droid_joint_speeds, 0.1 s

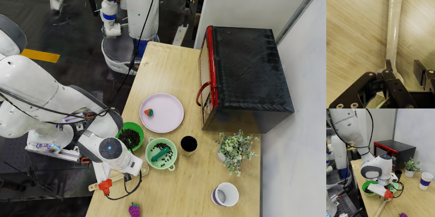R joints -13 2 -16 -156 5 159 -54, 342 -200 80, -1 1 -100, -31 95 1, 38. Camera 491 -404 1056, 4 46 -89, 100 -7 1

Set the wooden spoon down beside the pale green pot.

[-0.04, -0.06, -0.03, -0.09, -0.08, 0.06, 0.06, 0.57]
